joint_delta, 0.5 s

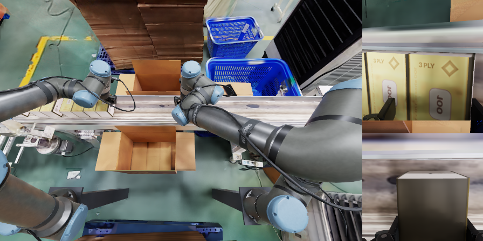R joints -44 -115 -100 -55 92 46, 508 -131 60, 0 0 -100, 1 -100 0, 71. L joints -100 -111 -107 -58 114 -12, 523 356 72, 0 40 -91, 0 -91 -40, 87. Camera 102 -91 816, 39 -1 -92, 0 -100 1

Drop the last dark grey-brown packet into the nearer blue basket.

R501504504489498501474 L536515477526504538501
